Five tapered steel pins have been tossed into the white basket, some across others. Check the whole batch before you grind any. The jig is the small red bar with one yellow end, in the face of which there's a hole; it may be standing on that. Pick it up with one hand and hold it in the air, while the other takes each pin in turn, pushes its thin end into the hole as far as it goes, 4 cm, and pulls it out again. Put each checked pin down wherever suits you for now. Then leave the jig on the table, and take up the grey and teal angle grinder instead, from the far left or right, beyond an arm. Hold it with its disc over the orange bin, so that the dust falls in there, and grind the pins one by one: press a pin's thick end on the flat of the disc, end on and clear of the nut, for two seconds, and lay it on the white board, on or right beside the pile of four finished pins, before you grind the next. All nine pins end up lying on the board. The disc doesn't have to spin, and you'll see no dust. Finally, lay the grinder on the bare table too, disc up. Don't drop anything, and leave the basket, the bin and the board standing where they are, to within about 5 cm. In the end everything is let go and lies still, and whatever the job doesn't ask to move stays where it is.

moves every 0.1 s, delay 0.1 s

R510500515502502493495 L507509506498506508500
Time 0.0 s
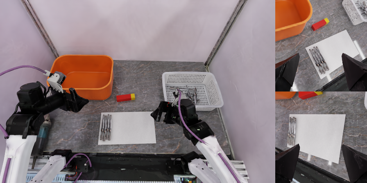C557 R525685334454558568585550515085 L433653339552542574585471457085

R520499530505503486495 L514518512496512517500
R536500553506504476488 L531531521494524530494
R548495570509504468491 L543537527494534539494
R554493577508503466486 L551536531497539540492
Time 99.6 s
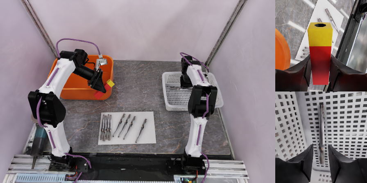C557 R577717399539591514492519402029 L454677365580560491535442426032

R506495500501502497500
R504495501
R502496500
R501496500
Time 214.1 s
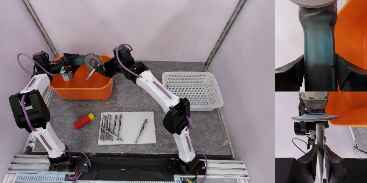C557 R445651381425544550525588460014 L415666409590509543507594466056

R500496500
hold
R501502499
R500503499
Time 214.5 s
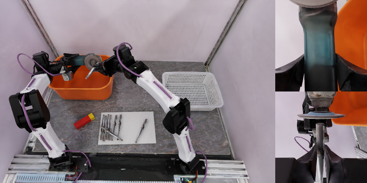C557 R445649381424542550524589462014 L415666409590509543507594466056

R500503499
R501503499
R501503500
R501503500
R501503500
R501503500
R501503500
R501502500
R501504505
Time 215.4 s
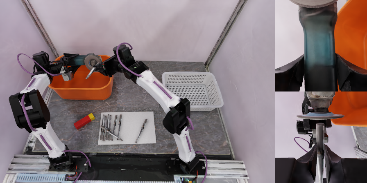C557 R445650381425543551524589461014 L415666409590509543507594466056

R501507511500501500490
R500508514
R500510518500502500490
R500510516
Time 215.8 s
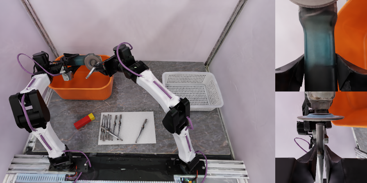C557 R445650382425543551524589461014 L415666409590509543507594466056

R500508510
R501508508
R501508508
R501508508
R501508508
R501508508
R501507508
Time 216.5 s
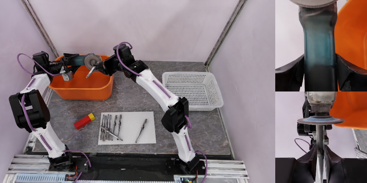C557 R445650383425542550524589461014 L415666409590509544507594466056

R502506508
R502505507
R503504506 L501499499
R503503506 L501499498
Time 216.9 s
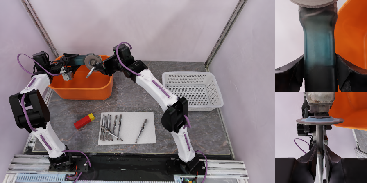C557 R444651384424542550524589461014 L415667410589509544507594466056

R503503505 L502499498
R503503505 L502499498
R503502504 L502498497
R503502503 L502498497501503499490
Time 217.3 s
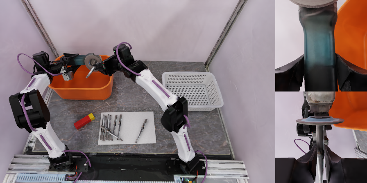C557 R444651384424542550524589461014 L414667410589510545507594466056

R503502503 L502498497501503499490
R503502503 L502498497501503499490
R503502503 L502498497501503499490
R503502503 L502498497501503499490
R503502503 L502498497501503498490
R503502503 L502498497500503498490
R503502503 L502498497500503498490
R502502502 L503498497501503499490
R502502502 L502498497500503498490
R502502502 L503498497500503498490
R502502502 L503498497500503498490
R502502502 L503498497501503499490
R501502501 L503498496501503499490
R501502501 L504498496501504498490
R501502501 L504498496501504498490
R501502501 L504498496501504498490
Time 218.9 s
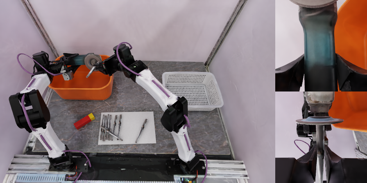C557 R444651385425542551524589461014 L414666410588510546507594467056

L504499495500504498490
L505500494500504498490
L505500494499504498490
L505500494499504498490
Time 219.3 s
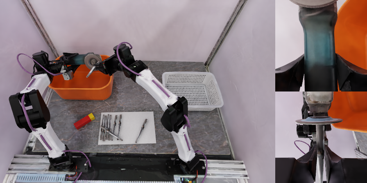C557 R444651385425542551524589461014 L414666411588510546507594467056

L504500494500504498490
L504500494500504498490
R498497489 L505500494500504498490
R496492478 L505498494500505498490
